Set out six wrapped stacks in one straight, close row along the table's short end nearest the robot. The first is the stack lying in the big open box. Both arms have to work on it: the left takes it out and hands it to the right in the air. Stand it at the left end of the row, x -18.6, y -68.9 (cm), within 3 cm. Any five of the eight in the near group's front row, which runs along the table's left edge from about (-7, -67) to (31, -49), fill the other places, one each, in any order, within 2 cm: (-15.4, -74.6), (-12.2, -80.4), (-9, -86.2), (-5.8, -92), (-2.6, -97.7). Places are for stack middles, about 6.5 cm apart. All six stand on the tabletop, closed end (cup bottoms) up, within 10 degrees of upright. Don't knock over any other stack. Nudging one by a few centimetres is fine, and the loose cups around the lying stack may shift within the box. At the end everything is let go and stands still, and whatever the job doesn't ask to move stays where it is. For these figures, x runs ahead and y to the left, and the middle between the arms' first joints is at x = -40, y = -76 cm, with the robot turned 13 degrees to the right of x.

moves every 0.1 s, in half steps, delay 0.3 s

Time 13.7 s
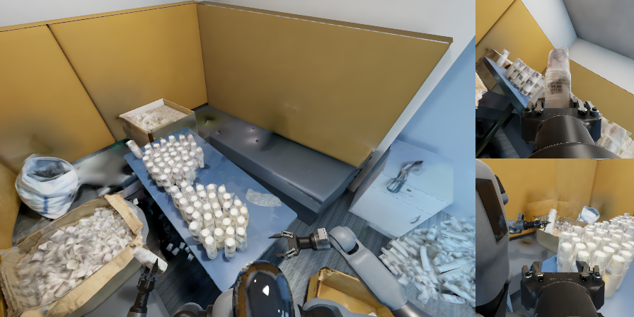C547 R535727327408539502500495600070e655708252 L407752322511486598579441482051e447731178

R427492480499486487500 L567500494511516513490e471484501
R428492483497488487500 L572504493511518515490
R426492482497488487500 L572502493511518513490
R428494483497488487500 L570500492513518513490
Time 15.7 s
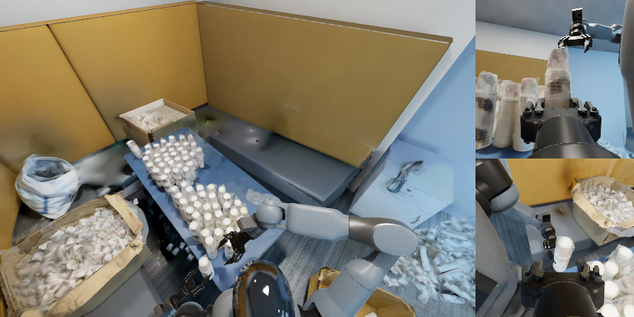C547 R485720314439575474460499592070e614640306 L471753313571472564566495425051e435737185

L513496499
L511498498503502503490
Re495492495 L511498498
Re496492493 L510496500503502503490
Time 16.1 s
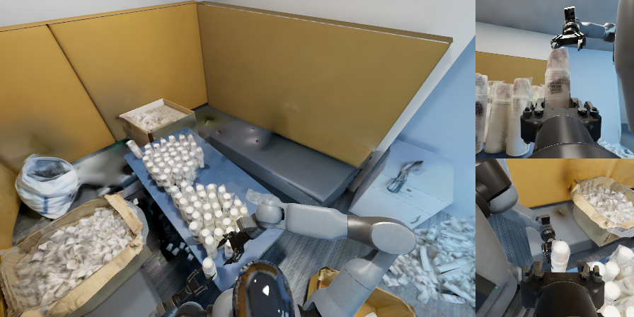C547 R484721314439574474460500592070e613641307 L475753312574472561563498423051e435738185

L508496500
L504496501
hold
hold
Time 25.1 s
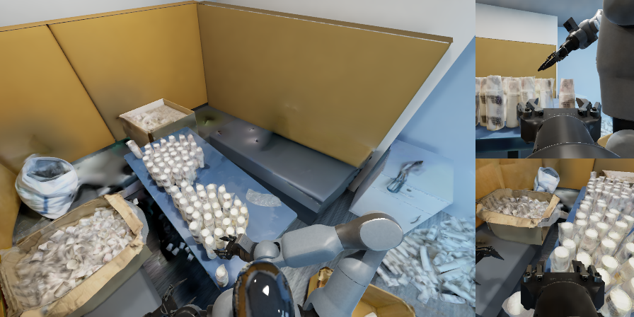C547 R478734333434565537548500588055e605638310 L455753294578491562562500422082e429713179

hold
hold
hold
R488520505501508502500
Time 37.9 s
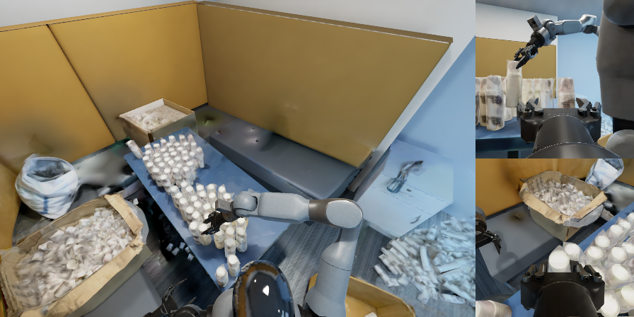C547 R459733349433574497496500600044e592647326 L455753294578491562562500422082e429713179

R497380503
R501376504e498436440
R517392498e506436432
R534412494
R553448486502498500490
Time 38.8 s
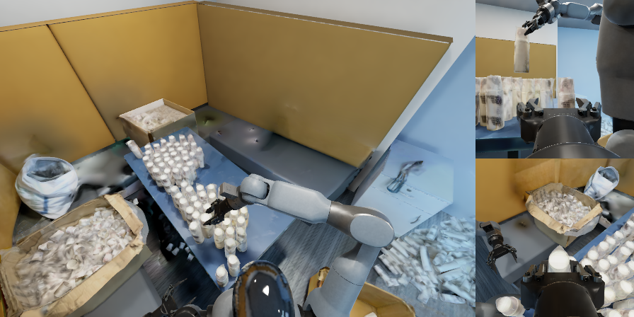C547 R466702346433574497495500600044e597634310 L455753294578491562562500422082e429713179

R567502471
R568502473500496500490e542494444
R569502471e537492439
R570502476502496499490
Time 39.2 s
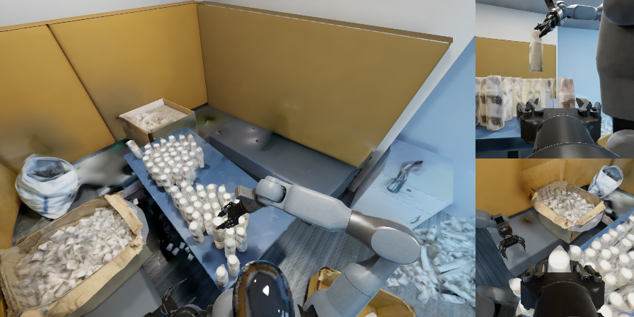C547 R481701341433574494492500600044e608632298 L455753294578491562562500422082e429713179

R568502475
R566508475500496500490
R566514473e542516455
R555532476500496500490e534516463
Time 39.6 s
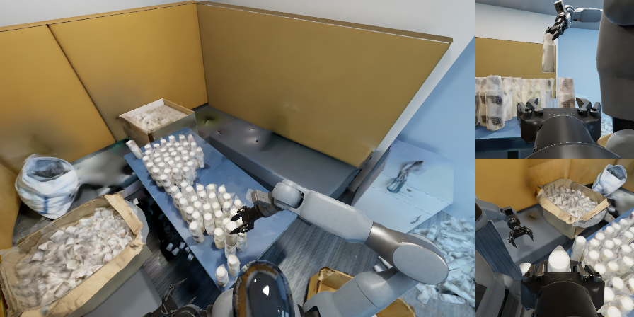C547 R496701336434574493489499599044e618633288 L455753294578491562562500422082e429713179

R548546479
R531562483
R515568487
R507574489
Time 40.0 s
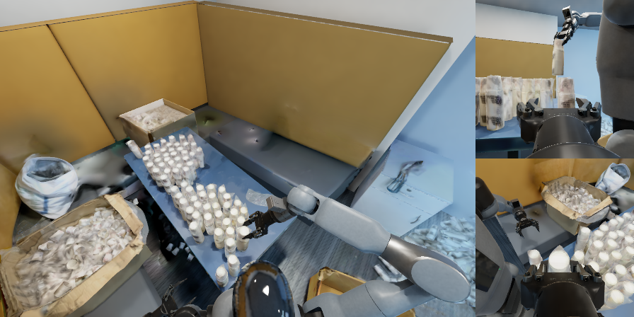C547 R508705332434574492487499599044e627637281 L455753294578491562562500422082e429713179

R504576493
R501576494
R500576492
R500574492
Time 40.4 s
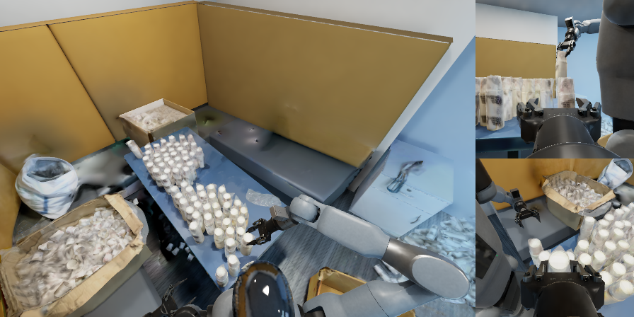C547 R511719331434574492486498599044e630641282 L455753294578491562562500422082e429713179

R500574492
R500546492e504518526
R498540489e502518525
R493542494
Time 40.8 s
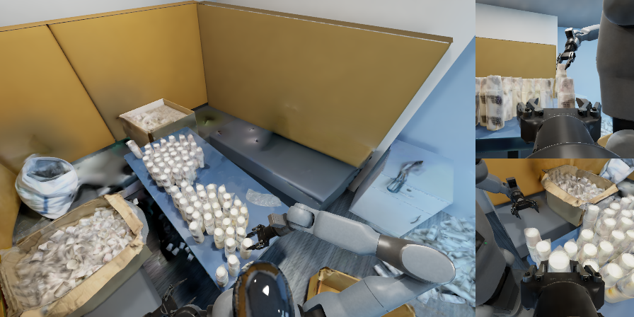C547 R511733331434574492487498599044e630644288 L455753294578491562562500422082e429713179

R496546491
R498528493
R496522493
R493524494
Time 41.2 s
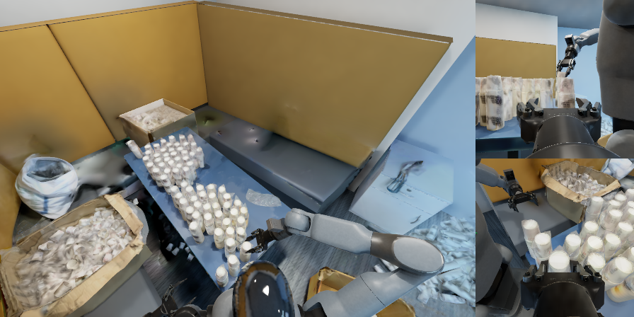C547 R511741330434574492487499599044e630647293 L455753294578491562562500422082e429713179

R496524491
R498520493
R496516493
R498514493
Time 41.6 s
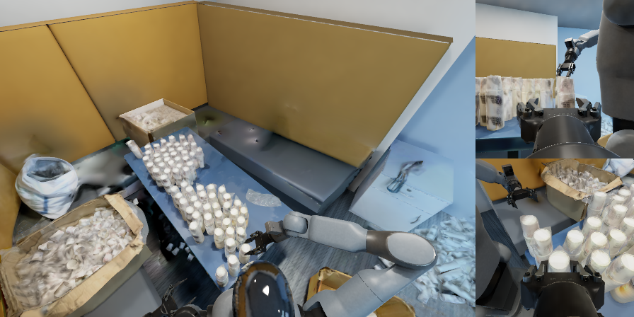C547 R510747330434574492486499599044e629648297 L455753294578491562562500422082e429713179

R498512493
R497512495
R497514495
R497510495
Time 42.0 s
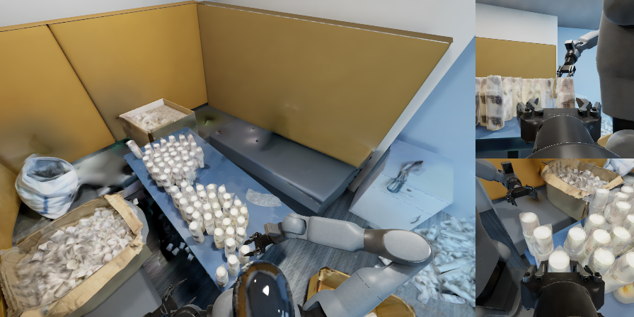C547 R509750329434574492486499599044e628649299 L455753294578491562562500422082e429713179

R499506494
R501504496e503508505
R501504496
R501504496
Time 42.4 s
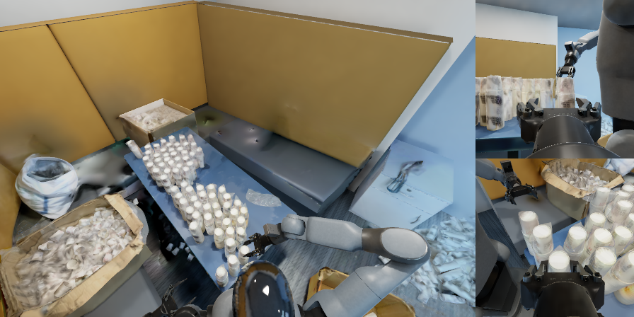C547 R509751329434574492486499599044e628649300 L455753294578491562562500422082e429713179

R501506496
R501504496
R501504496
R503504497
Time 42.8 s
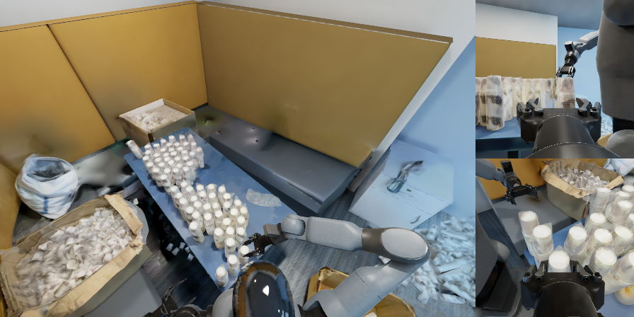C547 R508751329433574492486499599044e628650300 L455753294578491562562500422082e429713179

R503504497
R501504496
R501504496
R503504497
R503504497
R503504497499498498514
R503504497499498498511
R496462501498500500508
R486414507
R473406520505502503500
R466422523505506503500
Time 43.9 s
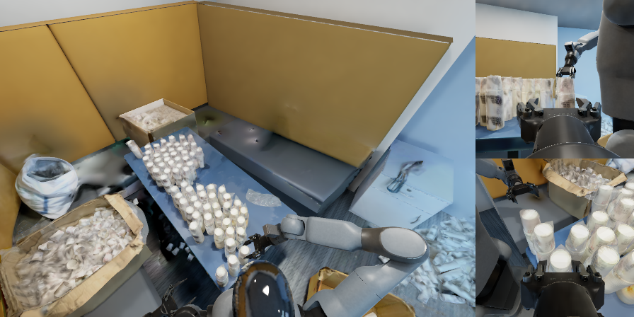C547 R509751328435575490486501599053e628649300 L455753294578491562562500422082e429713179

R453454526503514503500
R439476533503524505500
R434492527501524504500e469494536
R433500521501522504500e465496541
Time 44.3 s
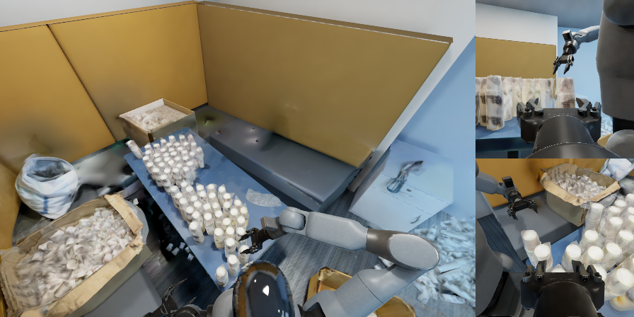C547 R503736331433574493490500600053e626644296 L455753294578491562562500422082e429713179

R431500520501522506500
R433498521501522506500
R433498521501524504500
R431498522501524504500
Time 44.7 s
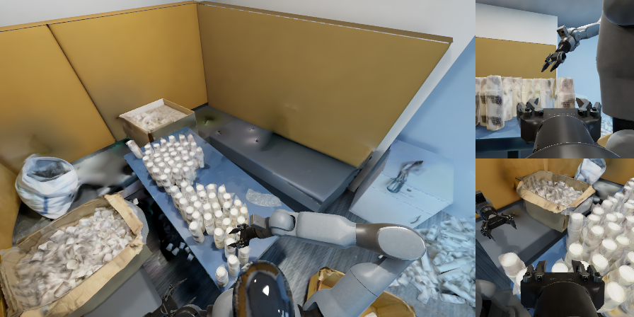C547 R490735338431572507510499600053e619642303 L455753294578491562562500422082e429713179

R431496522501522506500
R429496528502522507500
R434496525502522507500
R444494519501518504500
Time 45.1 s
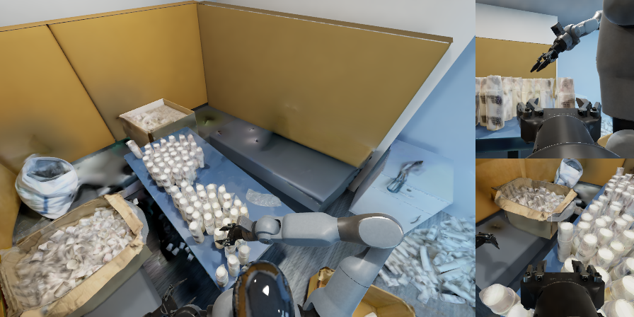C547 R477735343431569521528499596053e606639310 L455753294578491562562500422082e429713179

R455494516501514504500e460512529
R471492511501508504500e484516523
R476496507499506504500
R475492510500508502500
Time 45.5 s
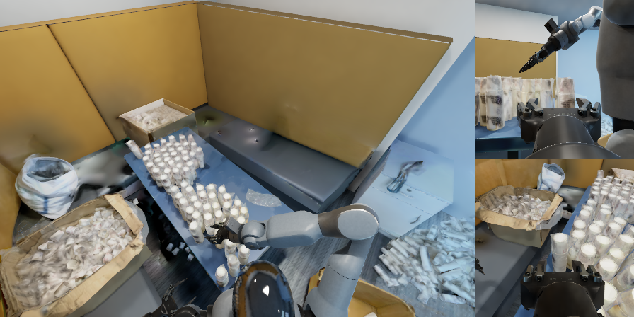C547 R465736348433567532542499591053e593637316 L455753294578491562562500422082e429713179

R473492508500506502500
R477492511501506504500e491518520
R482494508501506504500e496524524
R483494504
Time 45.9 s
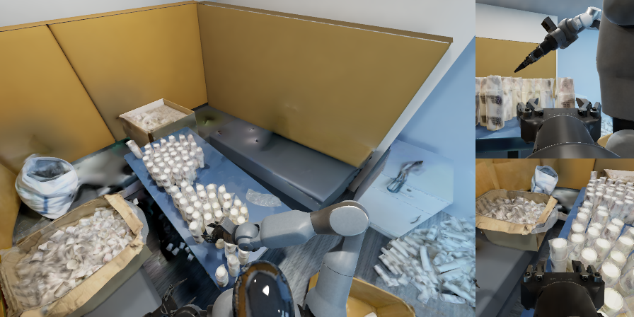C547 R461736349434566535547500588053e589639320 L455753294578491562562500422082e429713179

R483492504500504502500
R484494506
R485492504500504502500e496520517
R488492507e503526521
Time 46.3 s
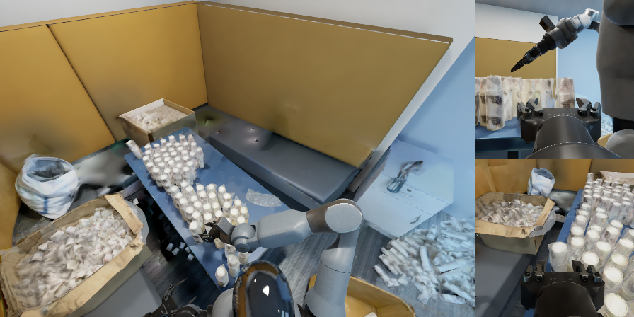C547 R458736351435566538550500586053e587642323 L455753294578491562562500422082e429713179

R489494502
R495492503
R495492503
R495492503
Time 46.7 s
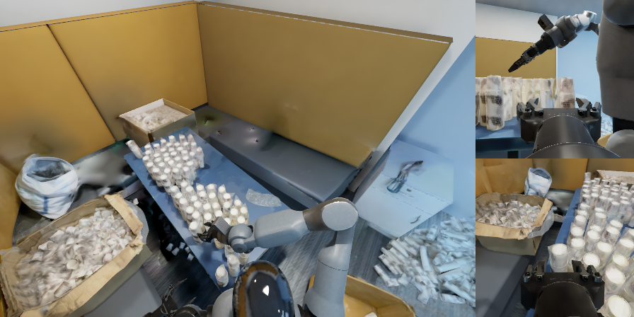C547 R457736351436566539552500585053e586645326 L455753294578491562562500422082e429713179

R495492503
R498494501
R498496501
hold
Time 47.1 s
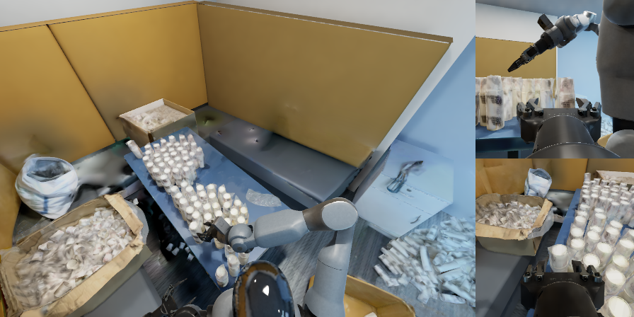C547 R456735351436566539552500585053e586645326 L455753294578491562562500422082e429713179

hold
hold
hold
R485516511502500500500
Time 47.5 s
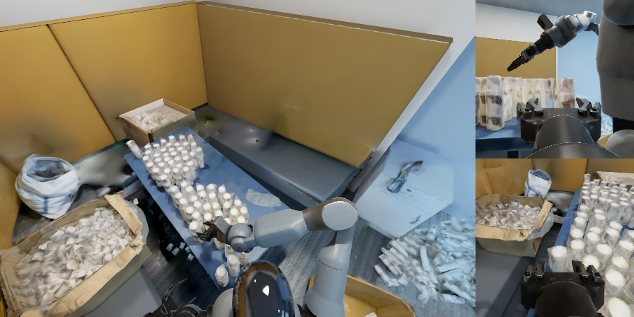C547 R456735352435565539552500585053e585645326 L455753294578491562562500422082e429713179

R473530520
R468542523
R465540526501502502500e469554542
R467536525e477560544
R469536517
R476522513
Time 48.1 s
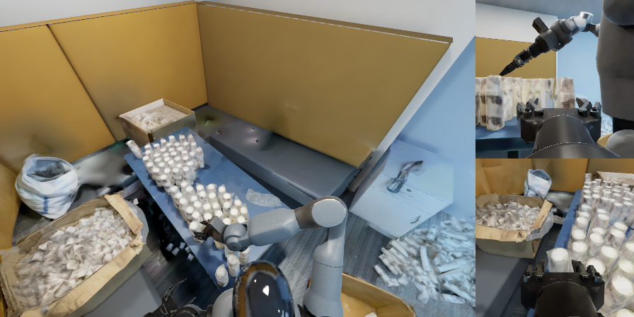C547 R450740356435564541552499585053e580649330 L455753294578491562562500422082e429713179

R483518512e492540523
R492512506500500498469e502534519
R498506501498500500469
R500498502500500500478
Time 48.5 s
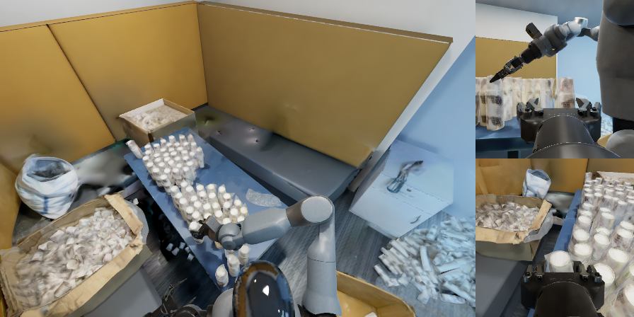C547 R445746359434563541553500585053e575657336 L455753294578491562562500422082e429713179

R500500502500500500479
R500500500500500500479
R500500500500500500479
R500468498
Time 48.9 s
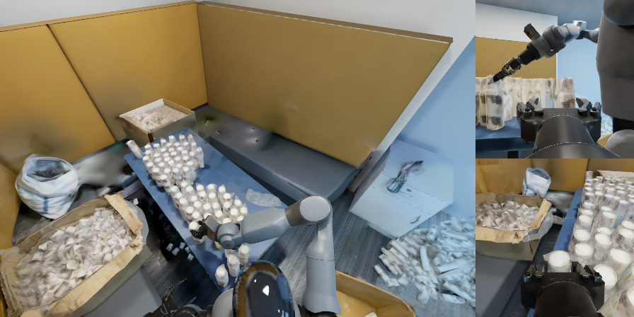C547 R444747359435564541553500585044e576660337 L455753294578491562562500422082e429713179

R501436496
R499408498
R499406494e526480486
R499440498e517496496
R498480501
hold
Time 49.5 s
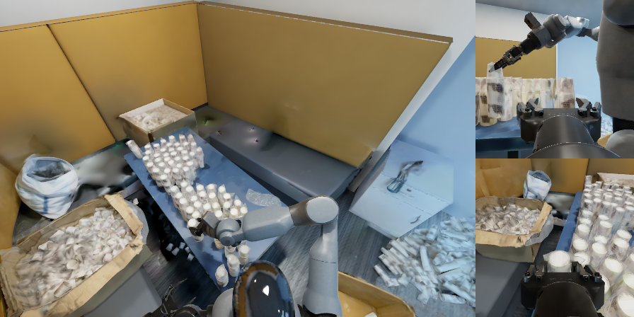C547 R445734358435565540552500585044e578656335 L455753294578491562562500422082e429713179

hold
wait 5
R505460489500496500490
R510420476500490500490
R522384477501486502490
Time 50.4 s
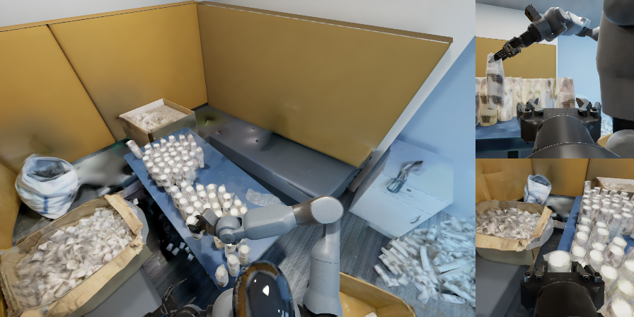C547 R444729358435564541553500585044e581655334 L455753294578491562562500422082e429713179

R536386478501486502490
R551398486501488502490
R559414485502486500490e574464440
R565442487502488500490e571466437
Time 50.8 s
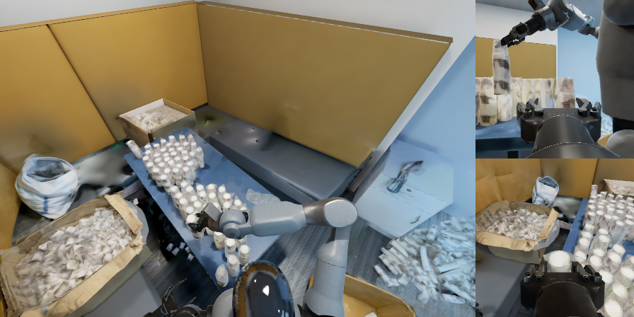C547 R448714354432565535546500589044e589650328 L455753294578491562562500422082e429713179

R568462492504492501490
R570488490502492499490
R569494488500490498490e563494445
R569498486500490500490e561488436
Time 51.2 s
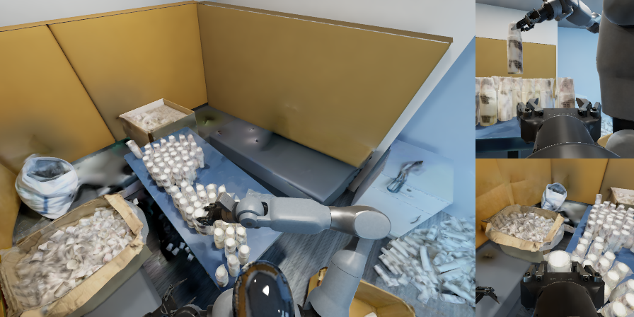C547 R461699351429564529538501593044e604645318 L455753294578491562562500422082e429713179

R572496491502494500490
R571500488500492500490
R569502486500490498490e554512445
R570502490500492500490e550506438
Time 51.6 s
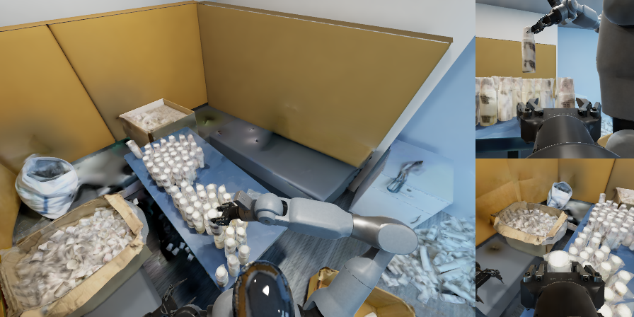C547 R475697349427564524532500595044e618645308 L455753294578491562562500422082e429713179

R570498490502492500490
R570500490502492500490
R569500488500492500490e542520444
R569500488500492500490e537512439
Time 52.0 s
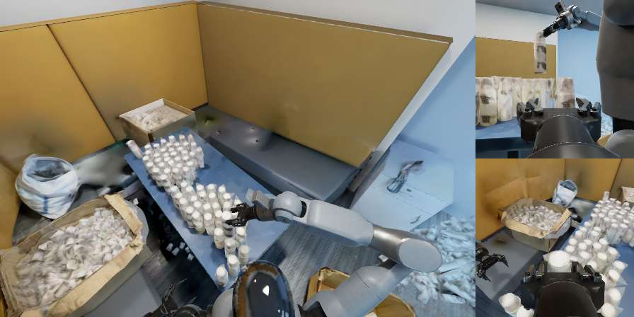C547 R490698347426565519525500597044e629649298 L455753294578491562562500422082e429713179

R570498490502494499490
R568502490500492500490
R566508489500490500490
R561524494500492500490e526522453
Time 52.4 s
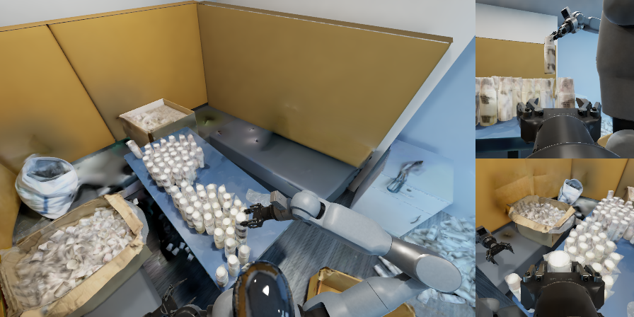C547 R505698345425565515519500598044e639655288 L455753294578491562562500422082e429713179

R553538494500494502490e520514453
R536554494
R520564493
R506572491
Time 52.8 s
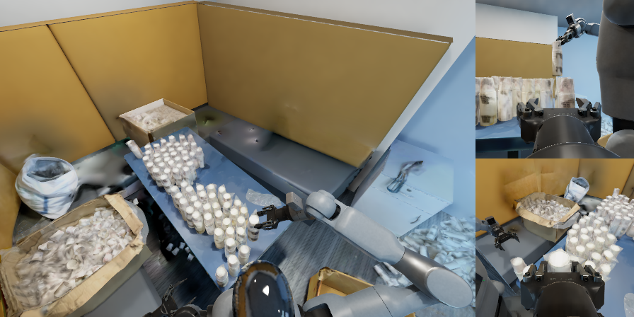C547 R516700343424565510513501599044e645661281 L455753294578491562562500422082e429713179

R500574492e501500496
R498576493e498494500
R499574494
R498574493
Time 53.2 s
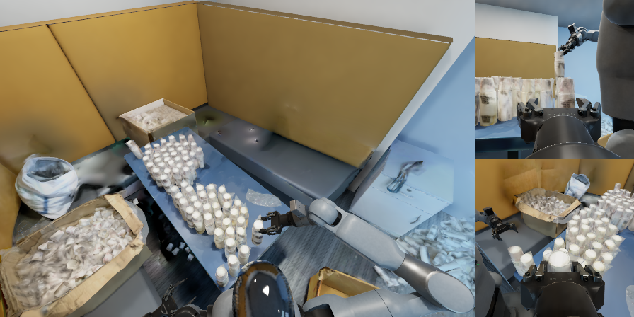C547 R522714343424564510513500599044e648667277 L455753294578491562562500422082e429713179

R498574491
R497568489
R495556488
R494544490
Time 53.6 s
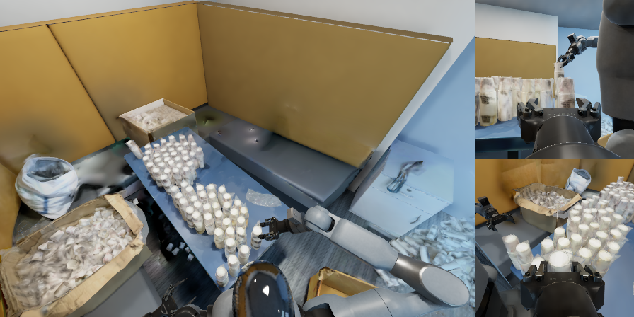C547 R522729343424564510513500599044e648667279 L455753294578491562562500422082e429713179

R496526493
R494520490
R494522492
R495524488
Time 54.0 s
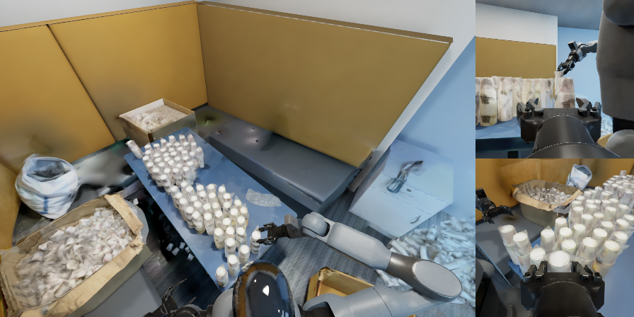C547 R521740343424564509513501599044e648669281 L455753294578491562562500422082e429713179

R496518491
R494514492
R495512495
R496512493
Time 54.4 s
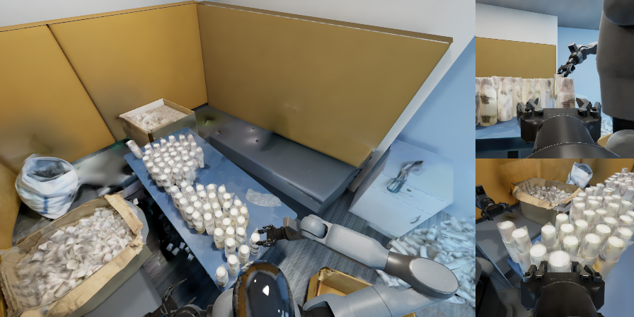C547 R521744342424564509513501599044e648669283 L455753294578491562562500422082e429713179

R496512493
R496512493
R498508493
R497504495
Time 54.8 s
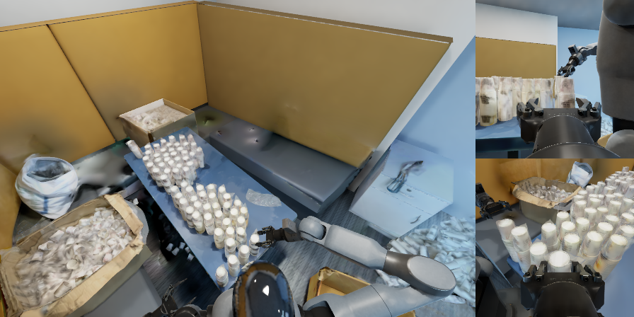C547 R520746341424564509513501599044e647670284 L455753294578491562562500422082e429713179

R497502495
R499502496
R499502496
R499502496
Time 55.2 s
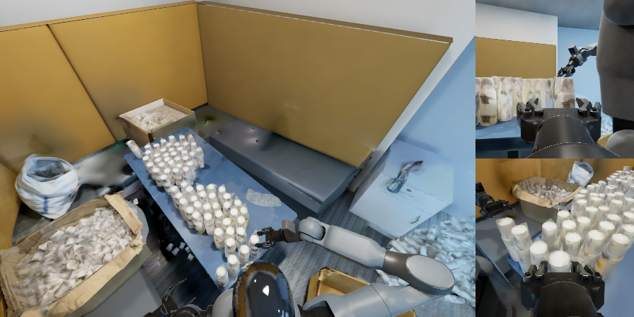C547 R520747341424564509513500599044e647670285 L455753294578491562562500422082e429713179

R499502496
R499502496
R499502496
hold
R500502498500500498514
R500500498500500498512
R493464502500500500509
R485422511
R470422522504504499500
R460442527504508499500
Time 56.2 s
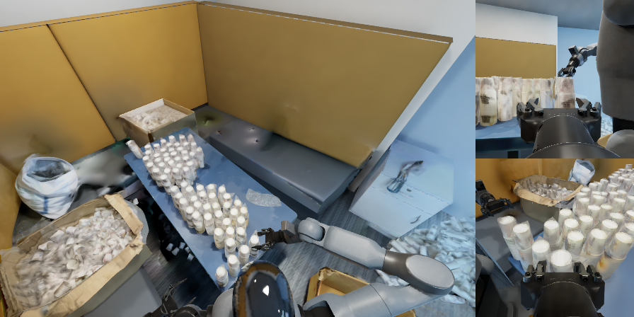C547 R519747339425565508512501599053e647669285 L455753294578491562562500422082e429713179

R450470527502512499495
R443486532500514498495
R438496526501514496500
R437496530501516496500
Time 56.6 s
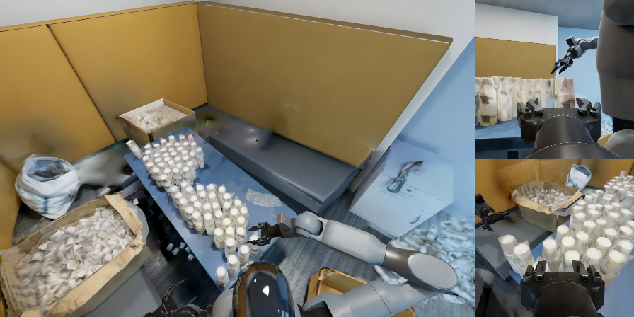C547 R512735343425565512516501599054e643662287 L455753294578491562562500422082e429713179

R436496526500514498500
R437496530500514498500
R437496530500514498500
R437494530500514498500
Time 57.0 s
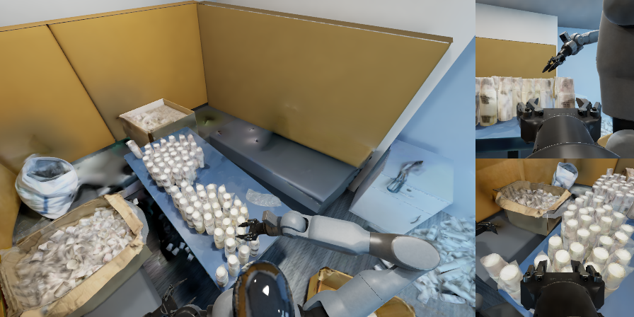C547 R500734348428567519527501596050e631652298 L455753294578491562562500422082e429713179

R437496530500516498500
R435494532500516498500
R435494530501514496500
R435492532500514498500
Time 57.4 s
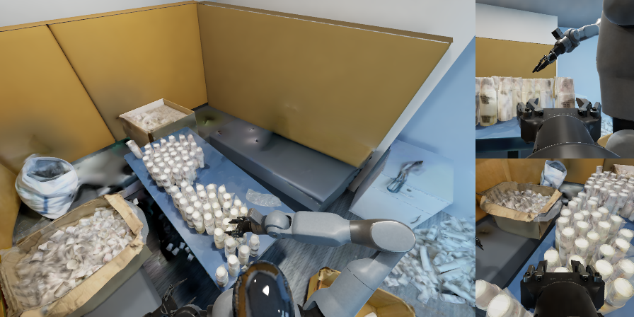C547 R487735353432569526537501593050e617646308 L455753294578491562562500422082e429713179

R435492532500516498500
R434492534500516498500
R437490530502514499500
R448492527502512500500e450512529
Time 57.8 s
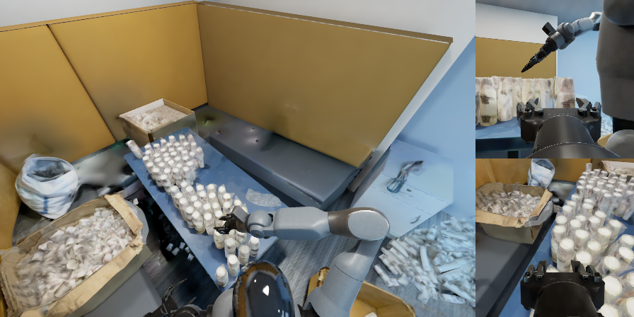C547 R474735358438571533547501588050e601641316 L455753294578491562562500422082e429713179

R458492521500510500500e466520529
R476494513498506501500
R479492511500504502500
R478494513500506500500
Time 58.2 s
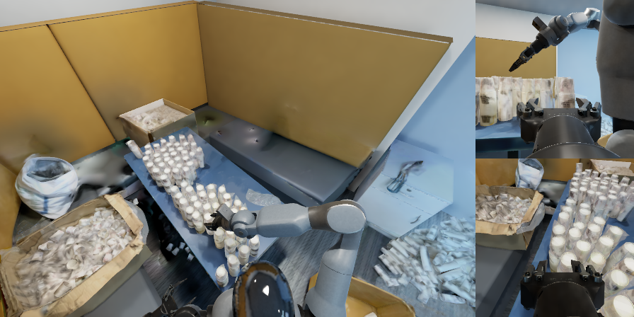C547 R463735363442572539555499583050e588640321 L455753294578491562562500422082e429713179

R476492513e486524523
R481492512502504500500e496532526
R486494509
R486494507500504500500
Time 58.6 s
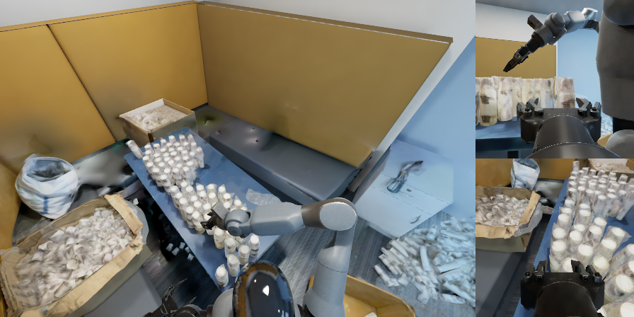C547 R459735364444573540558500582050e583642324 L455753294578491562562500422082e429713179

R487494509
R488494507500504502500e499528520
R490494508e504536526
R492494506
